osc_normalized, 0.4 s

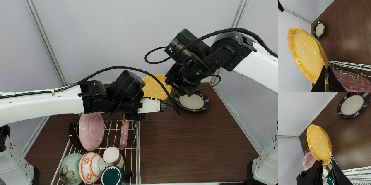R 250 -111 343, 60 21 -78, -41 -75 -52, 31. L 233 -16 254, 55 -52 -65, -73 7 -68, 5. Camera -170 11 657, 77 0 -63, -1 -100 -1

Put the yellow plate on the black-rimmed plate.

[-0.015, 0.024, 0.006, -0.008, 0.007, 0.019, 0.31, -0.004, -0.013, -0.015, 0.049, -0.036, -0.030, 1.00]
